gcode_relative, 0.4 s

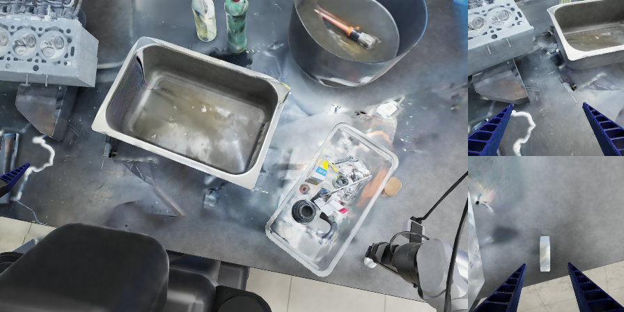R 153 -563 63, 0 0 -100, -32 -95 0, 61. L 251 420 217, 77 -30 -57, -37 -93 -2, 103. Camera 182 -169 874, 24 6 -97, 17 -98 -2

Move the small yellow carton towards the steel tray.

T1 G91 G1 X2.5 Y2.0 Z20.9 A-0.1 B0.2 C0.4 S67.5
